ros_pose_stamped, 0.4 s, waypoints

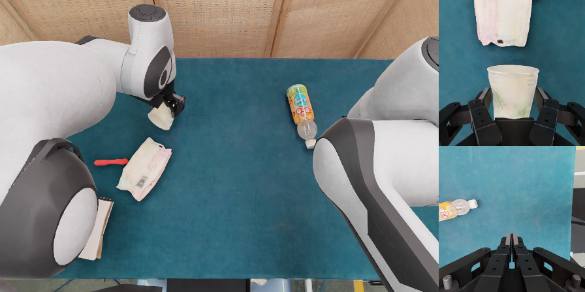R 380 -235 294, 0 0 -100, -100 1 0, 2. L 569 177 94, -11 5 -99, 39 92 0, 60. Camera 169 -10 868, 36 2 -93, 8 -100 1
right_pose: {position: {x: 0.3804, y: -0.2345, z: 0.2937}, orientation: {x: -0.704, y: 0.710, z: -0.003, w: 0.000}}
right_gripper: {position: 0.0016}
left_pose: {position: {x: 0.5687, y: 0.1766, z: 0.0938}, orientation: {x: -0.196, y: -0.979, z: -0.014, w: 0.060}}
left_gripper: {position: 0.0598}

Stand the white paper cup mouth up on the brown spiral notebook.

right_pose: {position: {x: 0.3803, y: -0.2345, z: 0.2937}, orientation: {x: -0.704, y: 0.710, z: -0.003, w: 0.000}}
right_gripper: {position: 0.0000}
left_pose: {position: {x: 0.5619, y: 0.1789, z: 0.1351}, orientation: {x: -0.196, y: -0.978, z: -0.014, w: 0.070}}
left_gripper: {position: 0.0596}
